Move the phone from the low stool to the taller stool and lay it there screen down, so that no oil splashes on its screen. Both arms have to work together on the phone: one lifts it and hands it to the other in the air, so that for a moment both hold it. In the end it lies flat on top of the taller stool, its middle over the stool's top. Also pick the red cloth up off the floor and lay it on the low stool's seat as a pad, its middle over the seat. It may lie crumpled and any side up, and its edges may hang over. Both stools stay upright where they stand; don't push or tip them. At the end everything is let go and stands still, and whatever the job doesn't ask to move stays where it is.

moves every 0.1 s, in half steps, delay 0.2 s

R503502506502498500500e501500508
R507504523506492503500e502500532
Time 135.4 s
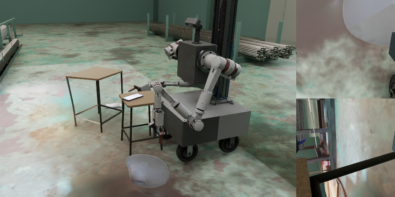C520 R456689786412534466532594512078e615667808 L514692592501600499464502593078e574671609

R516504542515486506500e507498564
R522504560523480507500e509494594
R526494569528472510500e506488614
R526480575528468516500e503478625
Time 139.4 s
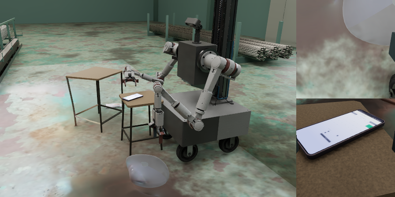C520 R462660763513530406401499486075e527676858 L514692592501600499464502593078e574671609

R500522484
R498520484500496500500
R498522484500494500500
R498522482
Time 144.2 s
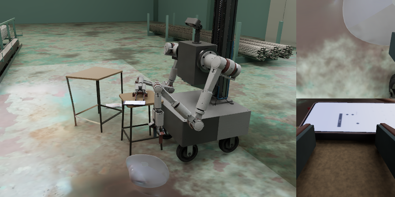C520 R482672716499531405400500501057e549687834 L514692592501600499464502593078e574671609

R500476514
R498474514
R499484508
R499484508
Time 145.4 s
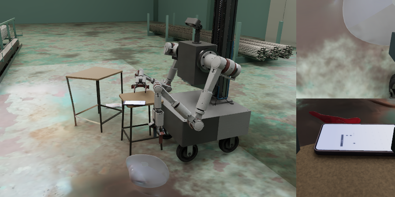C520 R483660723499531405400500501077e544686838 L514692592501600499464502593078e574671609

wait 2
L496502503500502502500e502500500
L487508512505506503500e506502497
L476518528509512507500e510504497
L464526543514518510500e515506494
L458530562518522514500e519508493
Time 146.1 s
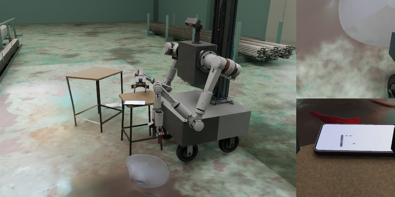C520 R483660723499531405400500501077e544686838 L512693595499600501467498594078e575672608

L456532579522524515500e525510491
L457532599528526516500e529510490
L459528617535526517500e531510490
L468522632541524519500e535512489
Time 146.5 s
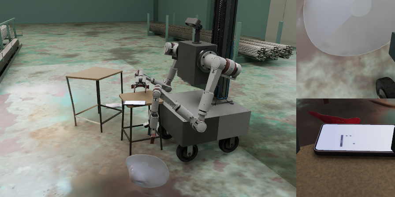C520 R483660723499531405400500501077e544686838 L502699610489598518485481597078e579673607

L477510642545520518500e539512487
L488496649549518516500e539510487
L498482650552514513500e537508487
L505466643554510509500e539508487
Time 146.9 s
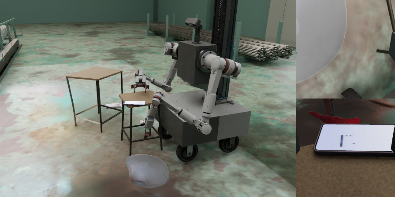C520 R483660723499531405400500501077e544686838 L494701640480584550506450586078e586676604

L510454632555506507500e537506487
L510444618557500502500e539506487
L509438598554494499500e539506489
L507436578552492495500e537504489
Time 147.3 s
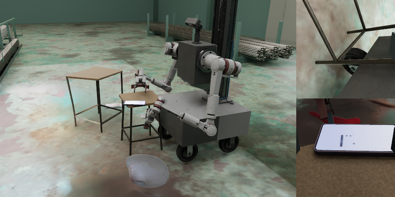C520 R483660723499531405400500501077e544686838 L494692670479554581515420558078e594677602

L504438560548490493500e533502489
L498444541543488490500e531502490
L494454527537488489500e525502493
L492464517531488490500e523502493
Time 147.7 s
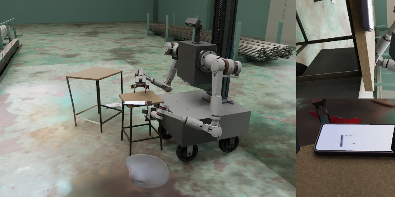C520 R483660723499531405400500501077e544686838 L494677686473521594510403524078e601678599

L493472509525490491500e519500493
L494482503517492492500e514500496
L496492501509496495500e508500499
Le502500500
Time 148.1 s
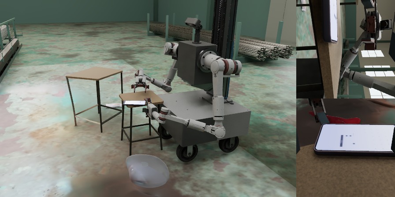C520 R483660723499531405400500501077e544686838 L492669689466502594502400503078e605678598

hold
hold
hold
hold
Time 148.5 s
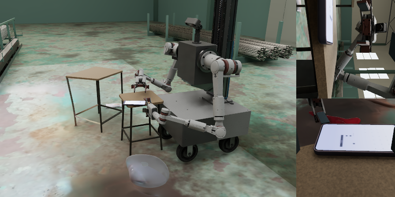C520 R483660723499531405400500501077e544686838 L492669689465500594500400500078e606678598

L495506509500500500463
L494512517500500500463
L495514519500500500472
L494512517500500500491
L494510515
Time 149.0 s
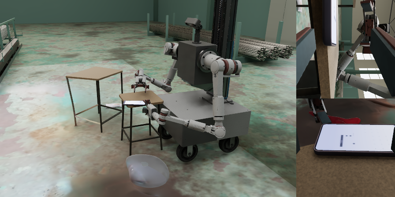C520 R483660723499531405400500501077e544686838 L492671691465500594500400500045e606679599

L496510513
L496510513
L495508511
L497504506
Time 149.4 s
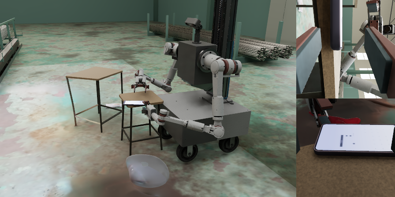C520 R483660723499531405400500501077e544686838 L491673694465500594500400500040e605679601

L497502506500500500491
L497502508500500500491
L497500510500500500493
L497502510
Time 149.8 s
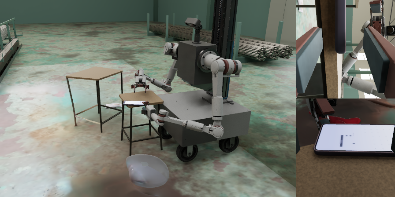C520 R483660723499531405400500501077e544686838 L490674695465500594500400500035e604680602

L497502508
L497500506
L497500506
L499500506
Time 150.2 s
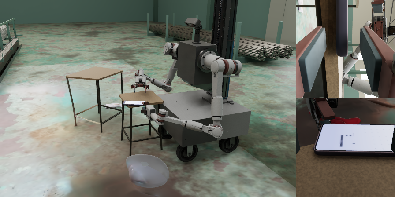C520 R483660723499531405400500501077e544686838 L489675697465500594500400500032e603680603

L499500504
L497500505
L499500504
L500500502502500500469
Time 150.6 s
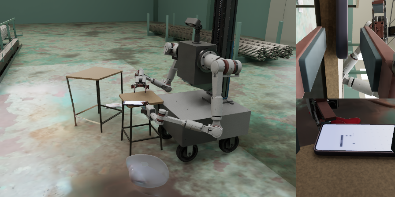C520 R483660723499531405400500501077e544686838 L489675698465500594500400500032e603680604

L500500500502500500469
L498500500500500500482
L500500502500500500491
L500500500500500500491
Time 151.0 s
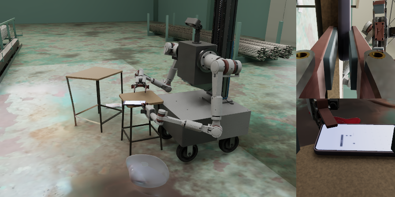C520 R483660723499531405400500501077e544686838 L489675699465500594500400500010e602681604

L500500500500500500491
L500492500
L500484500
L500488500
hold
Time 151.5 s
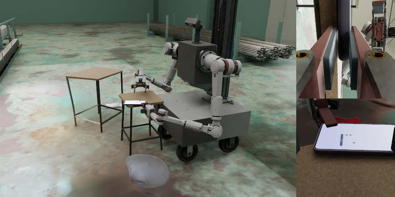C520 R483660723499531405400500501077e544686838 L489674699465500594499400500010e602681604

hold
hold
R498494502498498500491 L500488500
R495488505496496501491 L500476500
R493490505496496501493 L500474500
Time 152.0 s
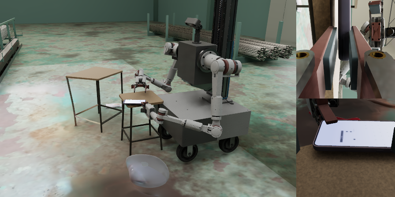C520 R483659723499530405400500501076e544686838 L489673699465500594499400500010e602680604

R494490503 L500476500503502494491
R494490503496498499500 L502474500509504489491
R495490505496496499500 L502470498509506489491
R496494503 L500480498505504491491
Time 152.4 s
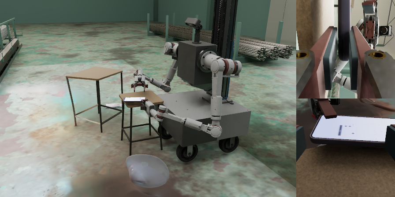C520 R482657724501528404400500499068e542686837 L489667699466499594496400497010e601679602

R496494503498498500500 L500482498507504489491
R497492505496496501500 L502476498510506484491
R495490505 L501472496512506484491
R494494503498498500500 L499480496509504489491
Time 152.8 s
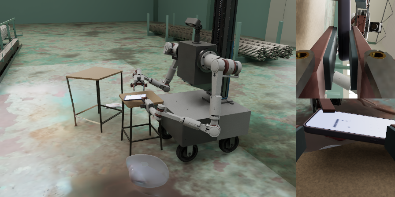C520 R481655725504526403400501496068e540686837 L490662699470496595486401492010e598678601

R494494503496498501500 L499480496508504487491
R494492503496496499500 L502474498512506482491
R494490503496496499500 L500472498514508482491
R496492503 L500484498507504489491
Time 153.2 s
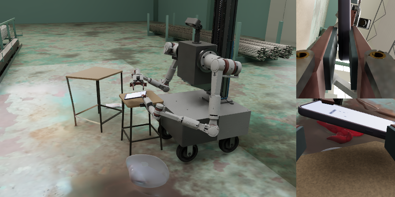C520 R480654726506523403400501494068e538686837 L490657698473492596475404485010e596677600

R496494503498498500500 L497484496507504489491
R494492503496496501500 L499476496514508482491
R495492505 L499474496513508480491
R495492505496496499500 L499474496513506480491
